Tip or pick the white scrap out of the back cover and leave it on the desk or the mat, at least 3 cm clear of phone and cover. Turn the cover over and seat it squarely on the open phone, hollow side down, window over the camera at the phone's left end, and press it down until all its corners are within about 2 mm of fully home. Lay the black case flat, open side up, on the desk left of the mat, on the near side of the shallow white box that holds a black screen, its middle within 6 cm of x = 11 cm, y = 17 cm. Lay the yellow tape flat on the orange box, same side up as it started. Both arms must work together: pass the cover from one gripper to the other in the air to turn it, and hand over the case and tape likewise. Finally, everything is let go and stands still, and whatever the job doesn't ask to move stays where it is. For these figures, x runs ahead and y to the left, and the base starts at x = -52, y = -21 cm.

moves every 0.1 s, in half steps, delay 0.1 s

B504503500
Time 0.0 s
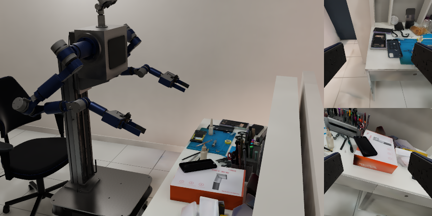C520 R479662605588537470481470406086e339644636 L544665790587538469466501406086e409647839 E500552

R498504505 L502498499 B508505500
R498502505 L503498497 B512508500
L501498497 B515510500
R499504503 B516511500
B517511500
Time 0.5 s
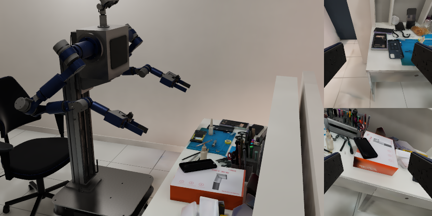C520 R482661606588537470481470407086e342644637 L546665791587538469466501406086e412647839 E500552

B517510500
B516510500
B516510500
B516510500
B516511500
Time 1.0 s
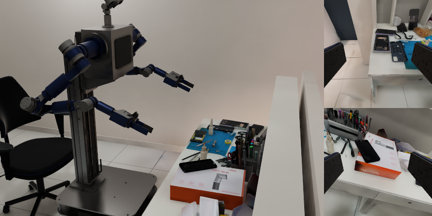C520 R488662607588537470481470407086e348644638 L553665792587538469466500406086e418647841 E500552

B516511500
B516511500
B516510500
B516510500
B516510500
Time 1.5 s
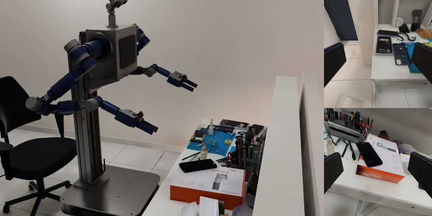C520 R494662609588537470481470407086e354644639 L558665794587538469466500406086e424647842 E500552

B516510500
B516511500
B516511500
B516511500
B516510500
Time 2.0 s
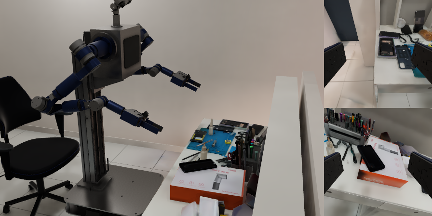C520 R500662610588537470481470407086e360644641 L564665795587538469466500406086e430647843 E500552

B516510500
B516510500
B516510500
B516511500
B516511500
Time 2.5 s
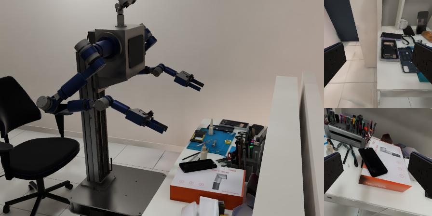C520 R506662611588537470481470407086e366644642 L570665796587538469466500406086e436647845 E500552

B516511500
B516510500
B516510500
B516510500
B516510500
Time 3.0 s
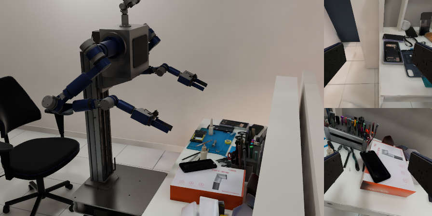C520 R512662613588537470481470407086e372644644 L576665798587538469466500406086e442647846 E500552

B516510500
B516510500
B516511500
B516511500
B516511500
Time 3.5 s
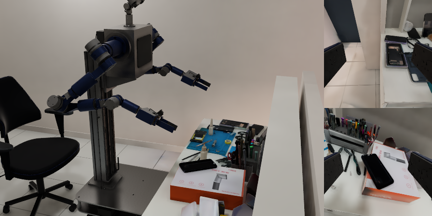C520 R517662614588537470481470407086e377644645 L582665799587538469466500406086e447647847 E500552

B516510500
B516510500
B516510500
B516510500
B516511500
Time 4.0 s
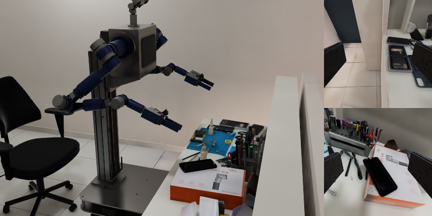C520 R523662616588537470481470407086e384644646 L588665801587538469466500406086e453647849 E500552

B516511500
B516511500
B517510500
B517510500
B516510500
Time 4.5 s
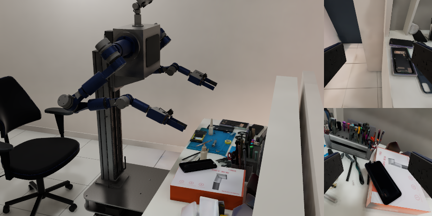C520 R529662617588537470481470407086e390644648 L594665802587538469466500406086e459647850 E500552

B516510500
B516511500
B512508500
B508505500
hold
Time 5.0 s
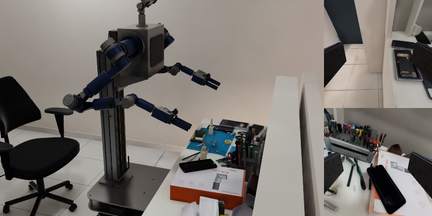C520 R535662618588537470481470407086e395644649 L600665803587538469466500406086e465647852 E500552

hold
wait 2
L500510487497500503500e508504499
L498538452492504513500e526516495
L493570405488508525500e554530490
L482592367484510535500e577540484
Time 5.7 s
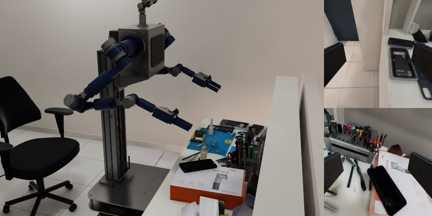C520 R536662618588537470481470407086e396644649 L600671796583543466465494407086e470650851 E500552

L468600344490512539500e596542478
L454600340499514540500e612540474
L447590357508512535500e621532471
L449580388518508528500e623520471
L460566427527504516500e619510470
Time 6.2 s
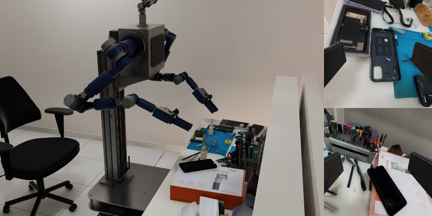C520 R536662618588537471481470406086e396644649 L587697758560568458462478410086e496658845 E500552

L477548463529500505500e607502472
L494532489528498497500e590494478
L508518504523496492500e568492483
L510508505513496494500e541494490
L505502502505500496500e516498497
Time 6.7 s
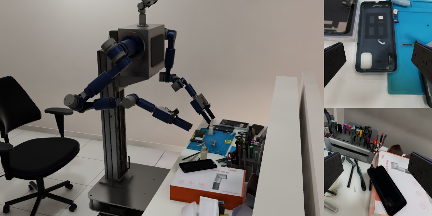C520 R536662618588537471481470407086e396644649 L583707751558578475464497407086e519659839 E500552

hold
hold
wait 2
L506510498496500501500
L513520495494500500500
L515524495492500501500e466506499
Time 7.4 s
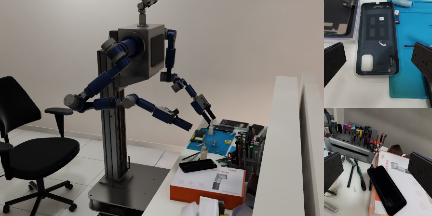C520 R536662618588537471481470407086e396644649 L584709751559577475463498407086e520659839 E500552

L513522494492500501500e456508494
L503526497
L500530500
L500530500e476504491
L500518500e470504487
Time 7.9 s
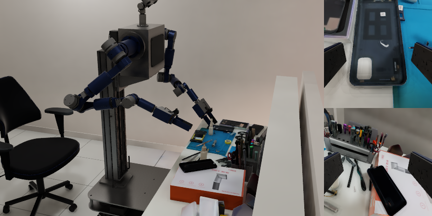C520 R536662618588537470481470407086e396644649 L587715750559576472464494407086e515659839 E500552

L497510499
L498508501
L500504500500500500485
L500500500500500500485
L500500500500500500493
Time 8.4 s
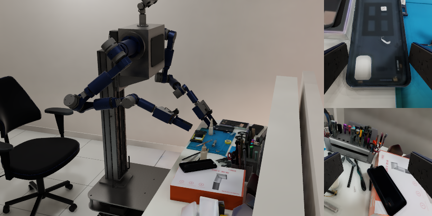C520 R536662618588537470481470407086e396644649 L587717750559576472463494407078e512660837 E500552

L500502500500500500494
L500502500500500500494
L500500500500500500494
L500480500500500500504
L500460500
L491460503505500509500e490502476
L483468506510502518500e495502461
L480468505511502520500
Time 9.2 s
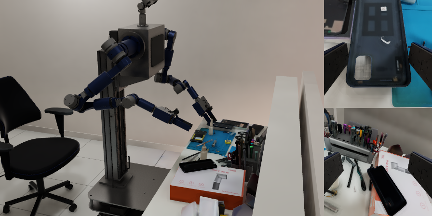C520 R536662618588537470481470407086e396644649 L585711751555579474463495407077e511660835 E500552

L481466506513502519500
L491480503506500511500
L497494499
hold
hold
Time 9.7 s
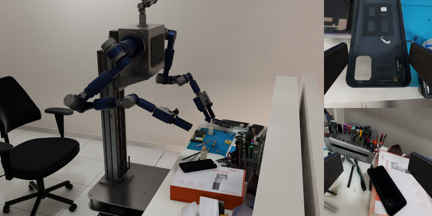C520 R536662618588537470481470407086e396644649 L583706752547586478463497407077e514660828 E500552

hold
hold
L492480503511500513500
L483462506521502524500
L488454496518498528500
L492460496515494531500
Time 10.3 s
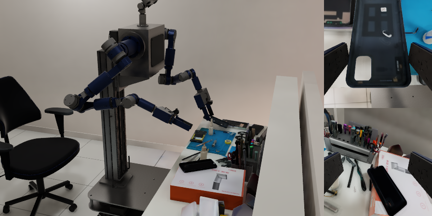C520 R536662618588537471481470406086e396644649 L580702753536592487463502407077e519658820 E500552

L496462493512492534500
L496464493510490535500
L501468489508484529500
L504472486505480528500
L504478486503476527500
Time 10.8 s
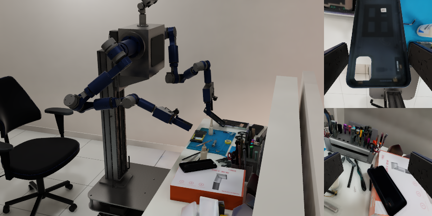C520 R536662618588537471481470406086e396644649 L579693752508600499473501404077e531649800 E500552

L506480485501472523500
L507480483501472521500
L507480483501472523500
L507482485501472523500
L507482485501472521500
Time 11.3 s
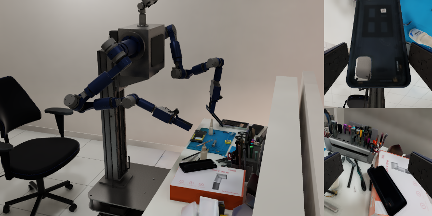C520 R536662618588537471481470406086e396644649 L580688749486599501498500400077e539638788 E500552

L511484488499472522500
L513486489497472522500
L516488492494470521500
L517490494492470520500
L518492496490472520500
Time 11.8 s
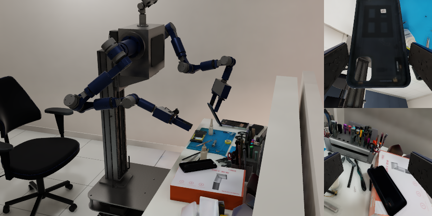C520 R536662618588537471481470406086e396644649 L583685746466594492525501403077e548628785 E500552

L516492497490472520500
L518490496492470520500
L518490496492470520500
L517494501489472518500
L515496506487472519500
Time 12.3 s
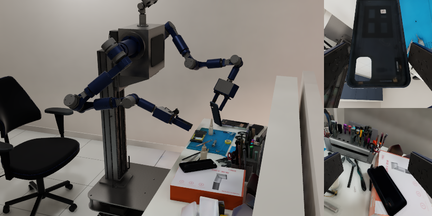C520 R536662618588537471481470406086e396644649 L586683745455586476548500412077e555623787 E500552

L512498511485472518500
L513500513484472516500
L511502513482472517500
L509502514482472517500
L509502514482472517500
